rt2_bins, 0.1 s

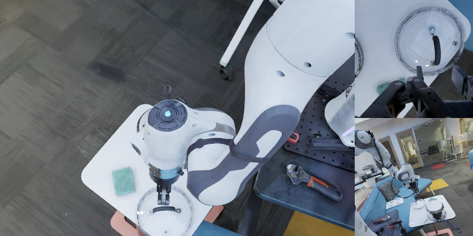R 433 371 156, 2 10 -99, -33 94 9, 45. Camera 313 594 974, 17 -47 -87, -94 -34 0

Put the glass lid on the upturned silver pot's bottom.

0 127 130 127 126 129 129 129
